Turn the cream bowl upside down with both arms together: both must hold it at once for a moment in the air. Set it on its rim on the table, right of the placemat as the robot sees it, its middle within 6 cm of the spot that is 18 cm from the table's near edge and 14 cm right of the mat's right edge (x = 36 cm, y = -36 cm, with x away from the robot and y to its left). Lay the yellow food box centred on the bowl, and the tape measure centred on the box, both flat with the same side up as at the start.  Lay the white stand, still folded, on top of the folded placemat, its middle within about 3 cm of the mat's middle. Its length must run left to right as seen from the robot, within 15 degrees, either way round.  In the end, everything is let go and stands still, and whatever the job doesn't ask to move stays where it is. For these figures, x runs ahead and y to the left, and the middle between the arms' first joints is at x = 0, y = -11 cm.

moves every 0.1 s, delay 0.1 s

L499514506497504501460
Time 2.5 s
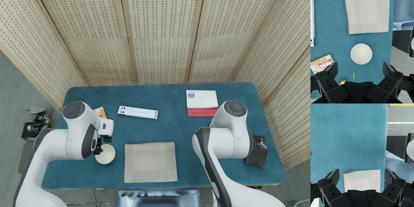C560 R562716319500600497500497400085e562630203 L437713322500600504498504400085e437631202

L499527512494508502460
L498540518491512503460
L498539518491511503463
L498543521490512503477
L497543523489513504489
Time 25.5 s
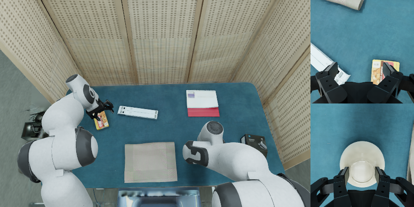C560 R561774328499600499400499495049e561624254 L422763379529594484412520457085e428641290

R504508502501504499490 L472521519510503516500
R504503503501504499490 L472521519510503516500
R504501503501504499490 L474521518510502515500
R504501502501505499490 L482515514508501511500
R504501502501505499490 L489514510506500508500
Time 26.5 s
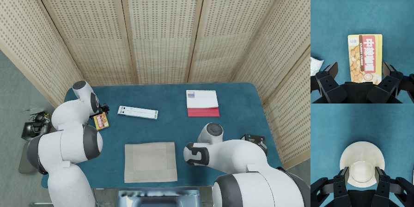C560 R562777329500600500400500499049e562625258 L407779386505600496406503466085e430647296

L497506506504498504500
L497506507504498504500
L497506506504498504500
L497503506503498504500
L498500505503498504500
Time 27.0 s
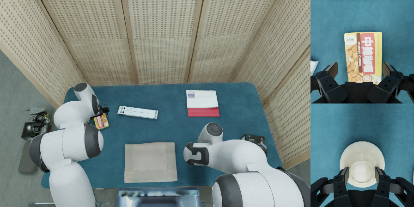C560 R562777329500600500400500499049e562625258 L407782387503600497406502466085e430649297

L499498505503498503500
L500496506503498503500
L500496506503497503500
L500496506503497503500
L500496504503497502500
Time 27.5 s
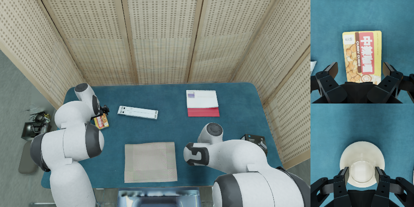C560 R562777329500600500400500499049e562625258 L406782387502600498406501467085e430649298

L501498502502498501500
hold
L500499498
L500498498
L500498499
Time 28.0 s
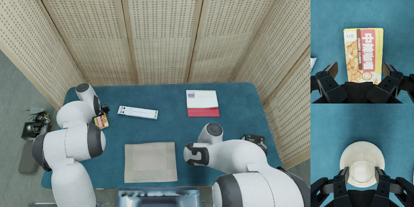C560 R562777329500600500400500499049e562625258 L406782388500600500406500465085e431649298

L501498499
L501498499
L501498499
L501498499
L501498499
L501498499
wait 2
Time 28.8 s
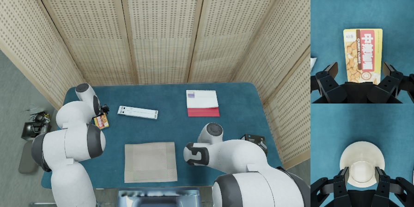C560 R562777329500600500400500499049e562625258 L406781388500600500406500465085e431649298

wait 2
L498503502500499500500
L495505504
L494508504500498500500
L492511505
L493514505
L494518505
L495520506
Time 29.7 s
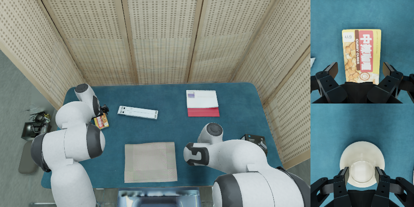C560 R562777329500600500400500499049e562625258 L405782387500600500407500464085e431649298

L496521506
L497518507
L497517507
L498516508
L498514508
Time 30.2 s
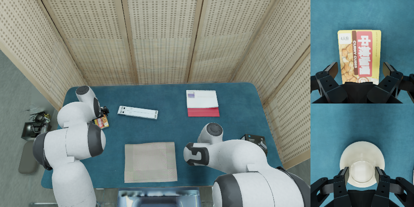C560 R562777329500600500400500499049e562625258 L404786387499600499407499464085e431651299

L499515508
L499516508
L499515508
L498513509
L498511509
